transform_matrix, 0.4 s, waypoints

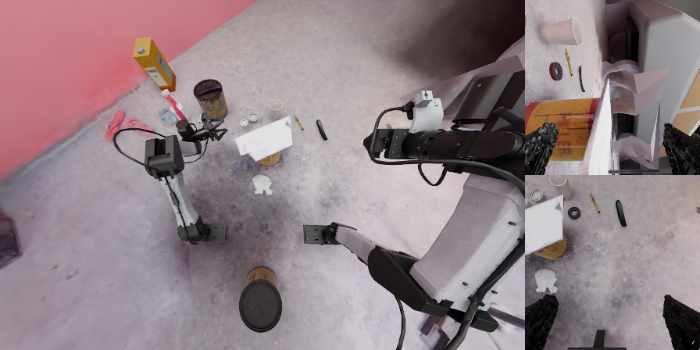R 270 -323 541, 54 -1 -84, 0 -100 1, 94. L 529 228 243, 46 -89 -4, -7 -8 99, 93. Camera 64 0 907, 29 2 -96, 2 -100 -2
right matrix: 0.842 -0.002 0.539 0.270 0.006 -1.000 -0.014 -0.323 0.539 0.015 -0.842 0.541; gripper: 0.094
left matrix: 0.884 -0.070 0.462 0.529 0.457 -0.080 -0.886 0.228 0.099 0.994 -0.038 0.243; gripper: 0.093

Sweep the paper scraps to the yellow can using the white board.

right matrix: 0.842 0.000 0.539 0.270 0.008 -1.000 -0.012 -0.323 0.539 0.014 -0.842 0.541
left matrix: 0.901 -0.072 0.428 0.525 0.422 -0.076 -0.903 0.223 0.097 0.995 -0.038 0.261; gripper: 0.094
